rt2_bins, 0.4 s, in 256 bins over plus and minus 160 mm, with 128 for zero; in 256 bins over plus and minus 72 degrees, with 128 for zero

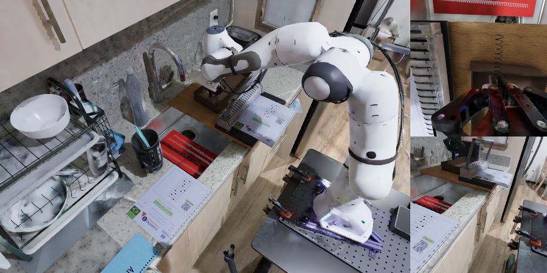R 672 -108 277, 7 -7 -100, 100 2 6, 9. Camera 157 654 1074, 38 -52 -77, -81 -59 0

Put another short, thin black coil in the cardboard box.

0 141 71 109 132 130 125 255
